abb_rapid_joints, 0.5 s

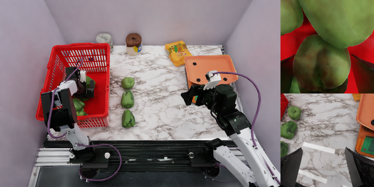R joints 19 39 42 -25 -4 11, 247 -198 247, 85 37 -38, 31 -93 -22, 85. L joints 14 100 57 -22 3 10, 345 389 29, 41 6 -91, 6 -100 -4, 101. Camera -159 45 959, 49 0 -87, 0 -100 0
T_ROB_R: MoveAbsJ [18.9,38.6,42.1,-25.2,-3.9,11.4], vmax, fine, tool0;
T_ROB_R: g_MoveTo 85.0;
T_ROB_L: MoveAbsJ [13.7,100.2,56.5,-21.6,2.7,9.7], vmax, fine, tool0;
T_ROB_L: g_MoveTo 100.5;

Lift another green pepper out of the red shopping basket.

T_ROB_R: MoveAbsJ [18.9,37.9,43.8,-24.4,-6.7,9.5], vmax, fine, tool0;
T_ROB_R: g_MoveTo 85.5;
T_ROB_L: g_MoveTo 101.1;
